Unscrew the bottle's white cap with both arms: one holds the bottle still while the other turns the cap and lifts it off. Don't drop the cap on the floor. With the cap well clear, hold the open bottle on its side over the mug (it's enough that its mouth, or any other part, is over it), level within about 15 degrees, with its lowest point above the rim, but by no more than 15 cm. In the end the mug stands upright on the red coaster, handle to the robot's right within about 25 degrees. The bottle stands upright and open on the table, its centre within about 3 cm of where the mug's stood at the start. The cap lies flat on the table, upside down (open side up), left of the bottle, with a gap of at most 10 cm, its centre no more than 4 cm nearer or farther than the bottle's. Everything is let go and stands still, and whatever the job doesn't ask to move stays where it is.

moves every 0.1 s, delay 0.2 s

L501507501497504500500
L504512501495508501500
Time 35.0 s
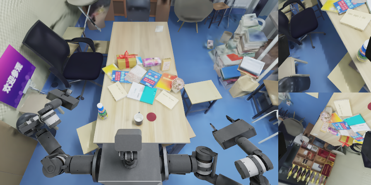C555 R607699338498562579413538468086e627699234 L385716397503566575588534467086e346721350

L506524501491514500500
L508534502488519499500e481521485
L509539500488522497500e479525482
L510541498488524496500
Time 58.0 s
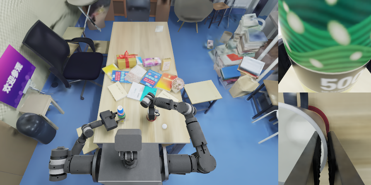C555 R525804398509600499496499400006e561697358 L462796396581531549552500414067e370797303

R500500500500500500540 L508500500
R500500500500499500540 L516501500500501500490
R500500500500500500532 L530503500500502500490
R500500500500500500511 L541504500499503500490
R500491500 L546505500499503500490
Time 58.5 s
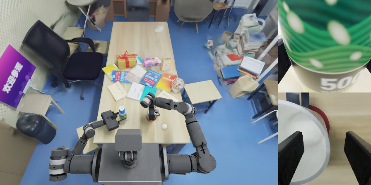C555 R524804398509600499497499400053e561697358 L468797396582531548551500414067e375797305

R500483500 L548506500500503500490
R508470497500499501500 L546509500500503500490
R515461492500498501500e527471492 L544510499500503501490
R530470484501496502500 L531510499
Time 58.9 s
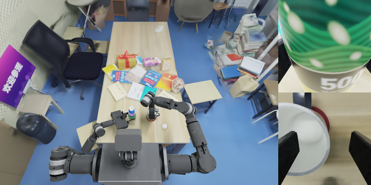C555 R526798397508600499498499400056e566692356 L488800396584532544547499412067e388798309

R542483477501495504500 L519509500500502500490
R544501478500495505500 L510505500
R544517477500494504500 L502501500
R536528482501496503500
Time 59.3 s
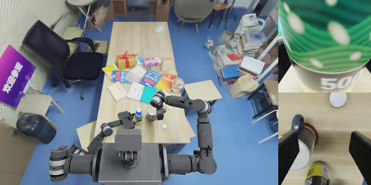C555 R541790389503600500505499400056e582681352 L498804396585532542544499410067e394798311

R528535485500497502500
R517528491
R509520495500499501500
R504510499
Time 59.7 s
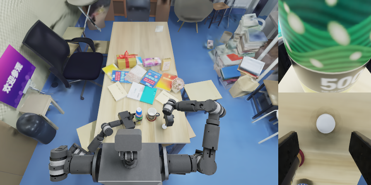C555 R554803382501600500510500401056e593681351 L498804396585532542544499410067e395798312

R501503500
hold
hold
hold
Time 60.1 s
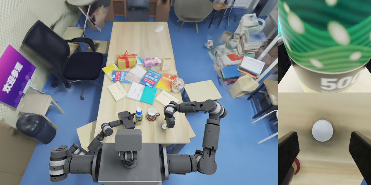C555 R555806382500600500511500401056e593683352 L498804396585532542544499410067e395798312

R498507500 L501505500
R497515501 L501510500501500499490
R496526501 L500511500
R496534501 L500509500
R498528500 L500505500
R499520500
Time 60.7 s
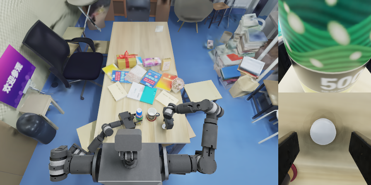C555 R553816382499600500511500401056e590687355 L499807397585531542544500410067e394798311

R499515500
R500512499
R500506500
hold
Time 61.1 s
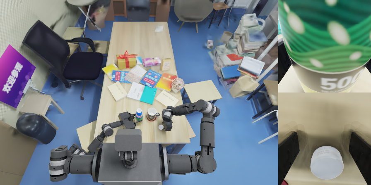C555 R552823382499600500511500401056e587692358 L499807397585531542544500410067e394798311

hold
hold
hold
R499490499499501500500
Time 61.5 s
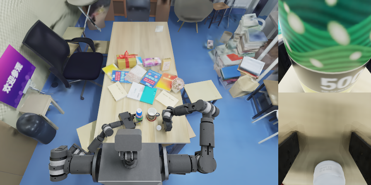C555 R553824382500600500511500401056e587692358 L499807397585531542544500410067e394798311

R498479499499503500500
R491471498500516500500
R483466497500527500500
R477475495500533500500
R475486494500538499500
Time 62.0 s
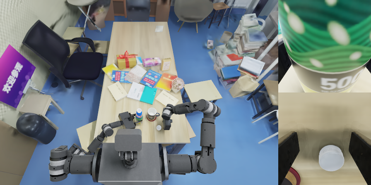C555 R549812381499600499488499401056e585687355 L499807397585531542544500410067e394798311

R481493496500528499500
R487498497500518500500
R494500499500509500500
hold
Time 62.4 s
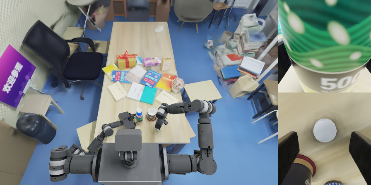C555 R540808379500600499446499416056e577682352 L499807397585531542544500410067e394798311

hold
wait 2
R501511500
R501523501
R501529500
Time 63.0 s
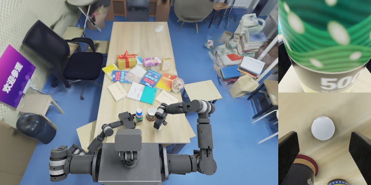C555 R540810379500600499445499417056e574683353 L499807397585531542544500410067e394798311

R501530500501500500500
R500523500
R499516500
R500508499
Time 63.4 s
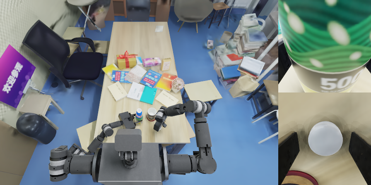C555 R540822379500600500445500417056e571689355 L499807397585531542544500410067e394798311

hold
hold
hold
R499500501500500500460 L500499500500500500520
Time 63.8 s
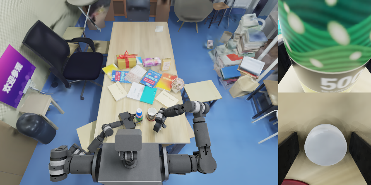C555 R540824379500600500445500417056e570691356 L499807397585531542544500410067e394798311

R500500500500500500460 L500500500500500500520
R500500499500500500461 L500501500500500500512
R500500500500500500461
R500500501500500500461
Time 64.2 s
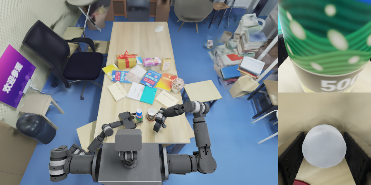C555 R540824379500600500445500417040e570691356 L499807397585531542544500410087e394798311

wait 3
L491496496
L482493491
R500491500 L469487485495500497500
R499483499 L458483481490501494500
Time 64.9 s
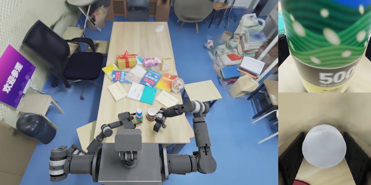C555 R540824379500600500445500417040e571689356 L495806394586530542544501410087e390798309

R495466500502499504490 L459479483483502488500
R491453500503499506490 L464478485475503483500
R485446502505498510490 L469476487472504480500
R479444500507497513490 L473476489470504479500
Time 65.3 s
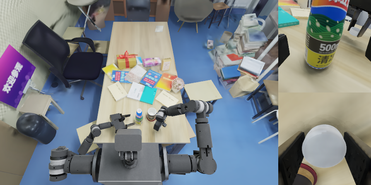C555 R538810379495600502446499416040e576681351 L478797387592525532539469413087e378798306

R474445499508497515490 L476475490469505478500
R470448499508496517490 L477475492469505478500
R468452500509497519490 L479474493468504478500
R465454500510497519490 L481474494468504478500
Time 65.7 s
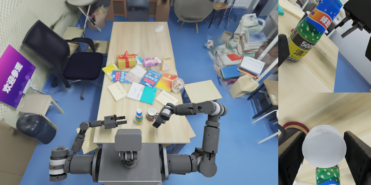C555 R527787378473596512451497413040e588669341 L467786383598505518515424437087e372797305

R462457501510496520490 L483474494468504477500
R460460501510495521490 L485473495468504477500
R457464501511495521490 L488471496470504479500
R454467501511496521490 L491469496472504480500
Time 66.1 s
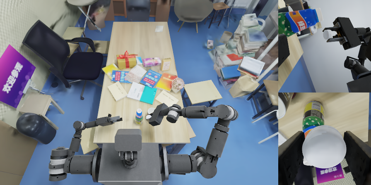C555 R508766379441577524459496409040e596665334 L459773380596476517478403488087e372797301

R450472503510496520490 L496474497481503486500
R448478504509495519490 L501480499490501493500
R447489506508496517490e470516526 L502490500495500497500
R448499508506497513490
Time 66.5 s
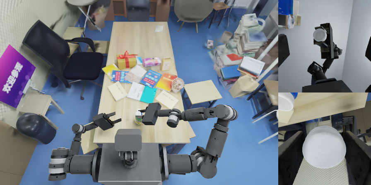C555 R489755379421554528465499406040e592666337 L458764379591465521461409513087e373798297

R461506505503498507490
R474508505502499503490
R488505503
R497502500
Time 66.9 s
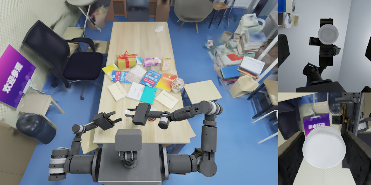C555 R472756382414542529468500405040e581672345 L458763379591464522461409514087e373798297

hold
hold
L506496502500500500478
L512492505500500500478
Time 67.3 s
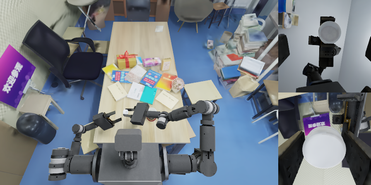C555 R471757382414542529468500405040e578673346 L458763379591464522461409514087e374798297

L520490507500500500492
L527487509
L522489507
L515492504
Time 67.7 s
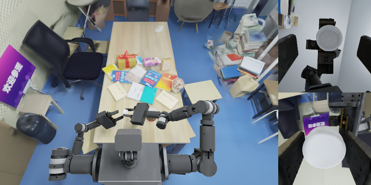C555 R471757382414542529468500405040e578673346 L466759382591464523460409515066e377798300

L512494503
L510495502
L505498501
hold
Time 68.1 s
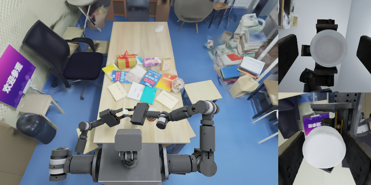C555 R471757382414542529468500405040e578673346 L471756384591464523460409514066e380798303

hold
hold
L500500500500500500460
L500500500500500500460
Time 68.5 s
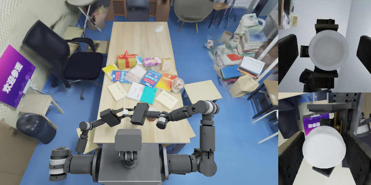C555 R471757382414542529468500405040e578673346 L472756384590464522460409514066e381798304

L500500500500500500460
L500500500500500500461
L500500500500500500461
L500500500500500500461
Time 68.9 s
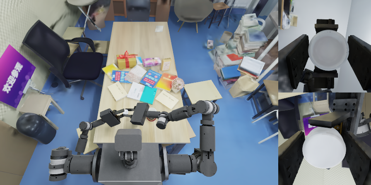C555 R471757382414542529468500405040e578673346 L472756384590464522460409514040e381798304

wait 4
R500500499500500500527
R500500500500500500527
R500500500500500500518
hold
hold
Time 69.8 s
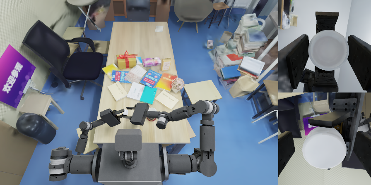C555 R471757382414542529468500405067e579673346 L472756384591464522460409514040e380798304

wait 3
R508496498 L494503499501501501490
R516493495 L487506497
R531490492500500498500 L487513499509504509490
R543488490499500496500 L489517501518507516490
R550488491499501494500 L493520505523509521490
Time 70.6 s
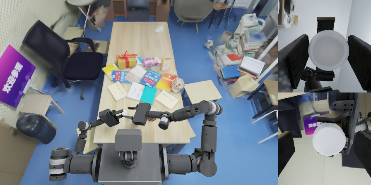C555 R481754380415544529468501405067e590670341 L468760383595471514469405507040e376795310

R553490491500501493500 L497522507526511525490
R555492491500501492500 L499523508528511526490
R555494492500501492500 L501523508528511526490
R552495488497501493500e545502462 L502523509527511526490
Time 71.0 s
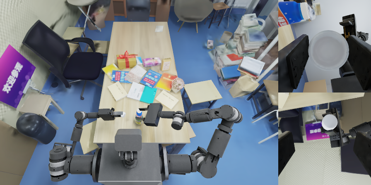C555 R501751376420552530469506405067e608667331 L467769385600501496500403475040e372788326

R549497490497501493500 L502524510527511526490
R536497495500500494500 L502526510527511526490
R523498497500500496500 L502527510527511525490
R511499499 L502530510526511525490
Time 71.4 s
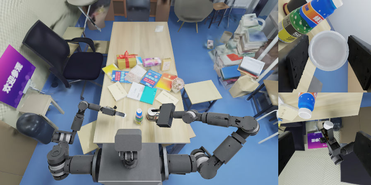C555 R520750372426561528469506405067e623668319 L467781389589543489527427437040e372776342

R502499500 L503531510525510524490
L503534509524510523490
L503537509523509522490
L503541508520507518490
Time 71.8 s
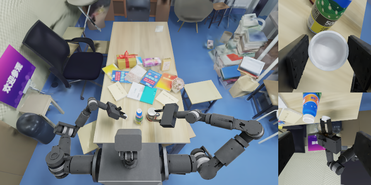C555 R523750372427563528469507405067e626668315 L468795393566575499534469411040e377769349

L503544506516507515490
L502538504509504509490
L500535502504501504490
L500524500
